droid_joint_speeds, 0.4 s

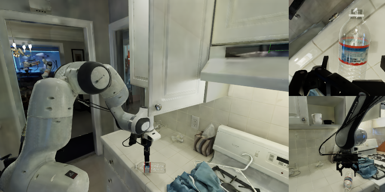R joints 31 16 -20 -132 4 145 56, 510 89 83, -3 -6 -100, 72 69 -6, 83. Camera -34 -443 698, 68 69 -26, 71 -70 0

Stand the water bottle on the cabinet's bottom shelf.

[-0.11, 0.24, 0.12, 0.03, 0.10, 0.20, -0.04, 0.00]
